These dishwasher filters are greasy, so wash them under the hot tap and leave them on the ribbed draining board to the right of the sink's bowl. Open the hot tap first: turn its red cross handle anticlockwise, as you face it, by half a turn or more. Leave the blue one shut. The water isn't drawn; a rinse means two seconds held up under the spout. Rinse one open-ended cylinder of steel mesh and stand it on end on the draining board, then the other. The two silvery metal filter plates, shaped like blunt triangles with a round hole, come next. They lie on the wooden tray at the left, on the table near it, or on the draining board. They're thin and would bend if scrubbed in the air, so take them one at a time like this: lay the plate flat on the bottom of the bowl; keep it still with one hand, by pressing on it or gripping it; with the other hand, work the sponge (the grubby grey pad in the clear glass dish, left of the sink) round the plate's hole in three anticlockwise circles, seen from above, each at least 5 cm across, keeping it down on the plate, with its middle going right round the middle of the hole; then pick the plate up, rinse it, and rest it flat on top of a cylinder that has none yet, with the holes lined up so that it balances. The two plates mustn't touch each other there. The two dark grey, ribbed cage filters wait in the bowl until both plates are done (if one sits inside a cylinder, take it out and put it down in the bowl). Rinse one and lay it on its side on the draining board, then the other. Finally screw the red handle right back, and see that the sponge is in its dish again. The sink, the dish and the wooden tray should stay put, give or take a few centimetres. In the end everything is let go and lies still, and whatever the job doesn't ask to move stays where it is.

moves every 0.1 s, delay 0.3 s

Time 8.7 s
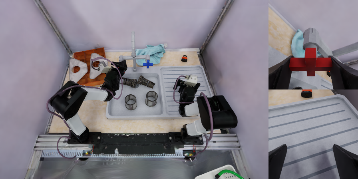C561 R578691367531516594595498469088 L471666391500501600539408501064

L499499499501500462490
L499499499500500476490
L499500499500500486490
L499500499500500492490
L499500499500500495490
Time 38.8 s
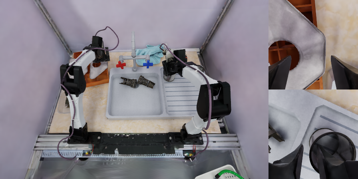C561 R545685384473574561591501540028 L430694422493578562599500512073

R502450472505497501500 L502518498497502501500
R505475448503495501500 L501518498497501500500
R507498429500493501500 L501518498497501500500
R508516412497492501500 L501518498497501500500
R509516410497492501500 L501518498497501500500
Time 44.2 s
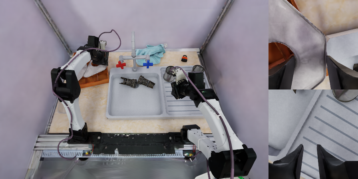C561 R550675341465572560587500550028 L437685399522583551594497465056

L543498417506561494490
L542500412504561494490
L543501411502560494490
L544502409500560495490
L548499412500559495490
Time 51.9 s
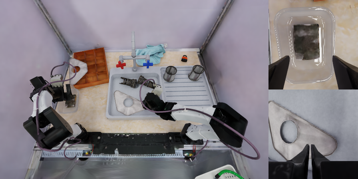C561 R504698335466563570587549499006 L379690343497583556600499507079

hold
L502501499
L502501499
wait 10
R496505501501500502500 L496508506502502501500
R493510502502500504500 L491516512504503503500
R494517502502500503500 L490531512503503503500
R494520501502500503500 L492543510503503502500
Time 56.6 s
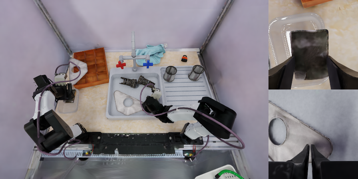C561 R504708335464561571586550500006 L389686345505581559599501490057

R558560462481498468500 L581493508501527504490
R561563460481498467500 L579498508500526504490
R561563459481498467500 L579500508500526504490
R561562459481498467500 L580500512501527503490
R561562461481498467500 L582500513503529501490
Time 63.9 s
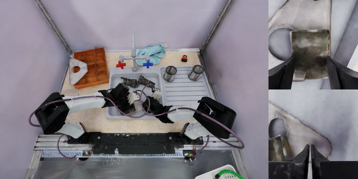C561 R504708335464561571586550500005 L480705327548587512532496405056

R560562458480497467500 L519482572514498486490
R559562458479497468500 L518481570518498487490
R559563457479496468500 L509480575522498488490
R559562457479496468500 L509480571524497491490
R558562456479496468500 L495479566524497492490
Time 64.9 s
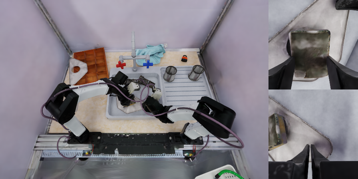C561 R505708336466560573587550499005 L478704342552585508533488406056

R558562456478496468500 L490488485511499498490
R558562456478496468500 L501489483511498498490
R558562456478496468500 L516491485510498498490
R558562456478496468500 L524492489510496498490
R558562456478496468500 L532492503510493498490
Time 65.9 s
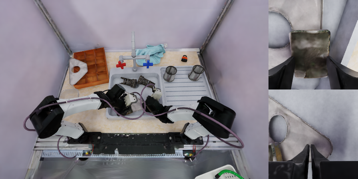C561 R505708336466560573587550499005 L477706324550586512528497404056

R558562456478496468500 L524489558508495494490
R558562456478496468500 L519487567510497492490
R558562456478496468500 L507485572513497491490
R558562456478496468500 L496484576517498492490
R558562456478496468500 L494484570520497494490
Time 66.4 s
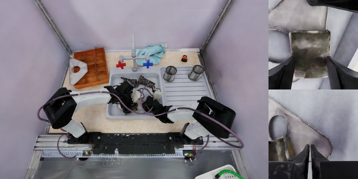C561 R505708336466560573587550499005 L484705328547588504532487406056

R558562455478496468500 L481486562521496497490
R558563455478496468500 L472488551519497500490
R558562455478496468500 L464491534516497501490
R558562456478496468500 L459492516513498501490
R559562456478496468500 L465492497512499501490
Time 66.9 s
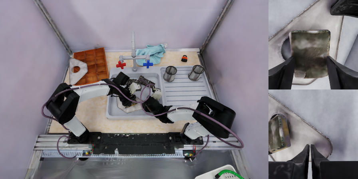C561 R505708336467560573587550499005 L481703341554584507532488406056

R558562456478496468500 L472492486510499500490
R558562455478496468500 L487492481509498500490
R558562455478495468500 L498492480509498499490
R558562455478496468500 L512493485509497499490
R558562455478496468500 L517494493508495499490
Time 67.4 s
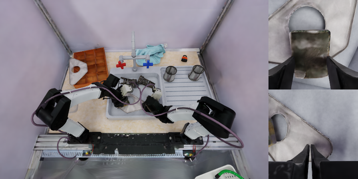C561 R505708336467560573587550499005 L468705335553584511532492406056

R558562455478496468500 L518495500508493500490
R558562456478496468500 L512496508507492500490
R559562456478496468500 L510498512507492499490
R558562456478496468500 L510499514506492499490
R558562455478496468500 L512500515506493499490
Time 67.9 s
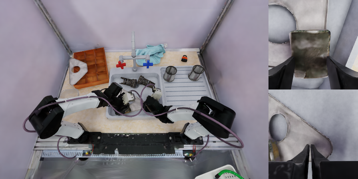C561 R505708336467560573587550499005 L474705325553584511528495404056

R558562455478496468500 L513499515506494499490
R558562455478496468500 L515498515505495499490
R558562456478496468500 L517495514505495498490
R559562456478496468500 L519494514505496497490
R558562456478496468500 L519492514505497497490
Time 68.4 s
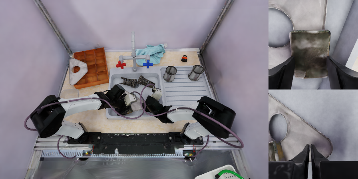C561 R505708336467560573587550499005 L475707325551585514531496405056

R558562455478496468500 L518492514505497496490
R558562455478496468500 L516491513505498496490
R558562455478496468500 L514490513505498496490
R558562456478496468500 L514490513504498495490
R558562456478496468500 L500500500500500500490
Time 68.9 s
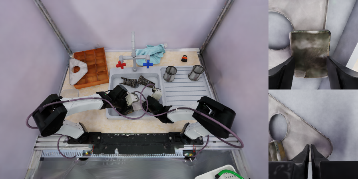C561 R505708336467560573587550499005 L477706325550586515533497406056

R558562456478496468500
R558562455478496468500
R558562455478495468500
R558562455478496468500
R558562455478496468500
R558562455478496468500
R559562456478496468500
R559562456478496468500
R558562456478496468500
R558562455478496468500
R558562455478495468500
R560564454477495467500 L501490500500506500490
R563566452477495466500 L501480500500512499490
R562566452477495466500 L507478513502520496490
R562566452477495466500 L512478527505525493490
R561564453477495467500 L511488533506519493490
R561564453477495466500 L508500532506512495490
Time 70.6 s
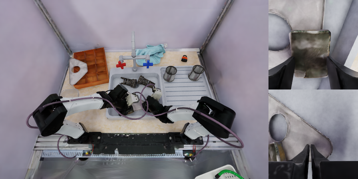C561 R505708336467560573587550499005 L478705324551586509524496403056

R561564453477495466500 L504503521505506498490
R561564453477495467500 L503501517505502498490
R562566452477495466500 L504498517506501498490
R562565452477495466500 L504498517506500498490
R561564453477495466500 L504498517506500498490
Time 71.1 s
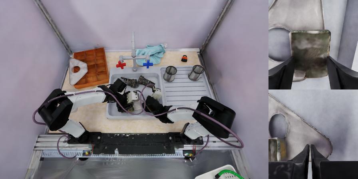C561 R505708336467560573587550499005 L479705329555584500509494401056

R562565453477495466500 L504498517506500498490
R562565453477495466500 L504498517506500498490
R562566452477495466500 L504498517506500498490
R562565452477495466500 L504497517506500498490
R562565452477495466500 L504497517506499498490
R562565453477495466500 L504491517506501498490
R562565453477495466500 L504484516506502498490
R562565453477495466500 L504481516506503498490
R562565453477495466500 L504479515506504498490
R562565453477495466500 L503481516506503498490
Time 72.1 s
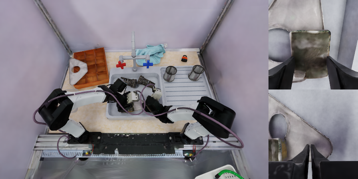C561 R505708336467560573587550499005 L479705329555584499507494400056

R562565453477495466500 L502484515505501498490
R562565452477495466500 L501486515505500498490
R562565452477495466500 L502486515505499498490
R562565453477495466500 L502486516505499498490
R562565453477495466500 L502486517505498498490
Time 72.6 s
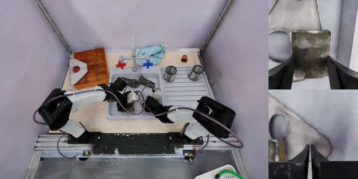C561 R505708336467560573587550499005 L479703328555584496502494400056

R562565453477495466500 L502487516505498498490
R562565453477495466500 L501492510504499499490
R562565453477495466500 L500496504
R562565453477495466500 L499498502
R562565452477495466500 L500498502
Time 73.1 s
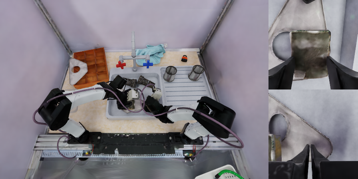C561 R505708336467560573587550499005 L480701332556583499503497400056

R562565452477495466500 L500498502
R562565453477495466500 L499498501
R562565453477495466500 L499499502
R561565453477495466500
R562565452477495466500
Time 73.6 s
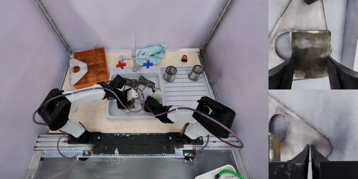C561 R505708336467560573587550499005 L480700332557582500503498400056

R562565452477495466500
R562565452477495466500
R562565453477495466500
R562565453477495466500 L501511501
R562565453477495466500 L501523503
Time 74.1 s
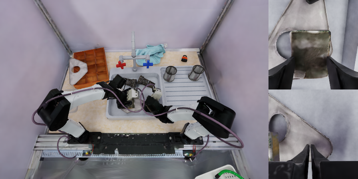C561 R505708336467560573587550499005 L480700333556583501503499400056

R562565452477495466500 L513523507
R562565453477495466500 L525523508
R562565452477495466500 L530519515
R562565453477495466500 L535510525
R562565453477495466500 L531507533501500497490
R562565453477495466500 L522510536
R562565453477495466500 L505510536
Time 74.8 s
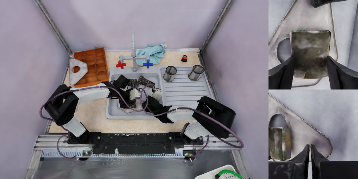C561 R505708336467560573587550499005 L485704337554584501504498400056

R562565452477495466500 L496509539501501497490
R562565453477495466500 L482511535502502498490
R562565452477495466500 L471513529502503499490
R562565453477495466500 L465516511500503500490
R562565453477495466500 L462519500499504501490
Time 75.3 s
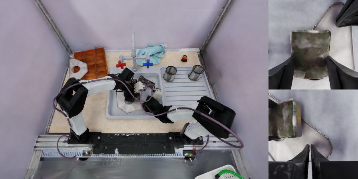C561 R505708336467560573587550499005 L489704350556583502506499400056

R561565453477495466500 L462521483498504502490
R562565452477495466500 L461519471498504503490
R562565452477495466500 L467519460497503504490
R562565452477495466500 L474518452495502504490
R562565453477495466500 L488516448493501504490
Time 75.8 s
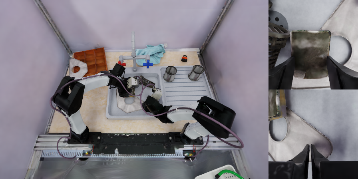C561 R505708336467560573587550499005 L478704355560580505505503400056

R562565453477495466500 L499514448493501504490
R562565453477495466500 L515513453494501503490
R562565452477495466500 L524514460494499502490
R562565452477495466500 L531514474494498502490
R562565452477495466500 L535513482494497501490
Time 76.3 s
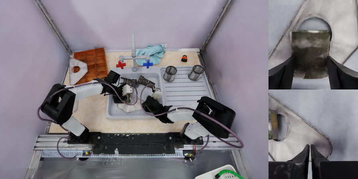C561 R505708336467560573587550499005 L474705341558582504502504400056

R562565453477495466500 L536513494493497501490
R562565453477495466500 L537512505493498500490
R562565453477495466500 L531511516494499499490
R561565453477495466500 L526510524496500498490
R562565453477495466500 L514510529497501497490
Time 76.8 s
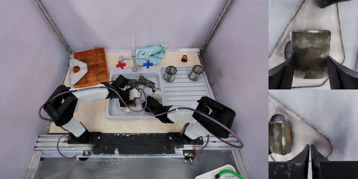C561 R505708336467560573587550499005 L485704338555584504504503400056

R562565452477495466500 L503510534498501497490
R562566452477495466500 L489510535500502497490
R562565453477495466500 L477511533
R562565453477495466500 L467516520
R562565453477495466500 L464518506499504501490
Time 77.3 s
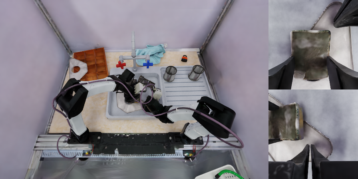C561 R505708336467560573587550499005 L490704348556583502506499400056

R562565452477495466500 L464520489497504501490
R562565453477495466500 L463522476496504502490
R562565453477495466500 L463521464496503504490
R562565453477495466500 L467521455495502505490
R562565452477495466500 L479519448494502505490
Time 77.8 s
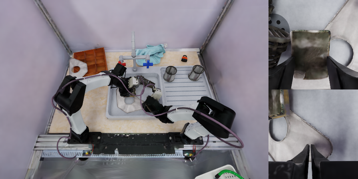C561 R505708336467560573587550499005 L480704356560580506505503400056

R562565453477495466500 L489518444492501505490
R562565453477495466500 L504518448492501505490
R561564453477495466500 L516518452492500504490
R562565452477495466500 L524518459491499504490
R562565452477495466500 L529516468491498503490
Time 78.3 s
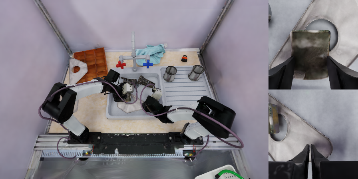C561 R505708336467560573587550499005 L474704345559580507503507400056

R562566452477495466500 L531515481491498502490
R562565453477495466500 L534515493491498502490
R562565453477495466500 L530514508492498501490
R562565453477495466500 L527513517493499500490
R562565453477495466500 L518512526496500499490
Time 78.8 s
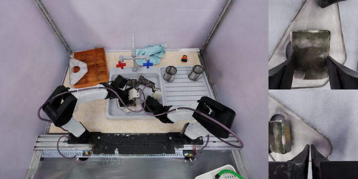C561 R505708336467560573587550499005 L484705338557582505503505400056

R562565452477495466500 L509511532497501499490
R562565452477495466500 L496512534
R562565452477495466500 L483512534
R562565453477495466500 L470514527
R562565453477495466500 L464516513
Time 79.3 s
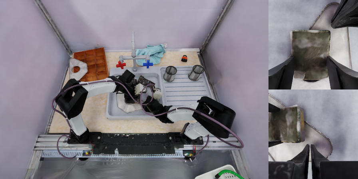C561 R505708336467560573587550499005 L491704346556583501505498400056

R561564453477495466500 L462519497498504501490
R561565453477495466500 L460521485497504502490
R562565452477495466500 L461521470497503503490
R562566452477495466500 L461521460496502505490
R562565452477495466500 L472520451495502505490
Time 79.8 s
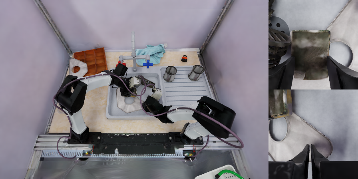C561 R505708336467560573587550499005 L482704356560580505505502400056

R562565453477495466500 L482518446493502505490
R562565453477495466500 L496518448493501505490
R562565452477495466500 L508517449493501505490
R562565452477495466500 L520518455492500504490
R562565453477495466500 L526518461491499504490
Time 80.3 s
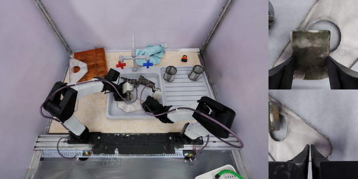C561 R505708336467560573587550499005 L474705347560580507504506400056

R562565453477495466500 L530516476491497503490
R562565453477495466500 L532515488491497503490
R562565452477495466500 L531514504492497502490
R562565452477495466500 L529513513493498501490
R562565453477495466500 L520513510495499500490
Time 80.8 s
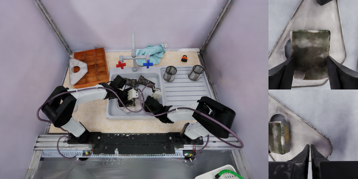C561 R505708336467560573587550499005 L483705338557582505502505400056

R562565453477495466500 L513512514497500500490
R561564453477495466500 L508511517
R562565453477495466500 L506510521
R562565452477495466500 L504511516
R562566452477495466500 L498511513
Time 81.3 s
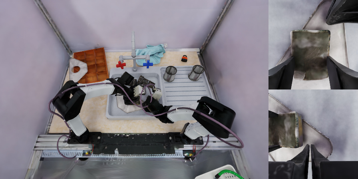C561 R505708336467560573587550499005 L490705342556583502504500400056

R562565452477495466500 L495514509
R562565453477495466500 L495515509498502500490
R562565453477495466500 L495517508497502500490
R562565453477495466500 L494517508497502500490
R562565453477495466500 L492516507
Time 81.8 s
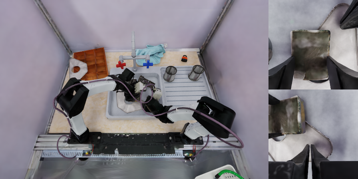C561 R505708336467560573587550499005 L491705348557582503505501400056

R562565452477495466500 L491516508
R562565453477495466500 L491515507
R562565453477495466500 L492516505499500503490
R561564453477495466500 L492516502499500503490
R562565452477495466500 L493518501498500503490
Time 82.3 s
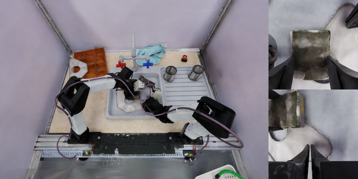C561 R505708336467560573587550499005 L490705351559581502503500400056

R562565452477495466500 L494519500498500503490
R562566452477495466500 L500500500500500500490
R562565453477495466500
R562565453477495466500
R562564453477495466500
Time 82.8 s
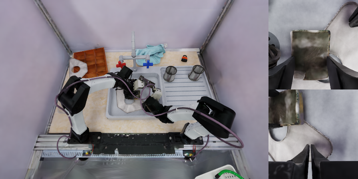C561 R505708336467560573587550499005 L490705352559581502503500400056

R562565452477495466500
R562565452477495466500
R562565452477495466500
R562565453477495466500
R562565453477495466500
R562565453477495466500
R562565453477495466500
R562565453477495466500
R562565453477495466540 L497489495497498501490
R562565453477495466540 L493478491495497502490
R532533477489498483534 L488460485494490500490
R510504502500504497508 L484445481493483498490
R516503497498501491505 L471449472493475495490
R524505491495498484500 L458464464491469495490
R516490495498489480500 L433488463489464498490
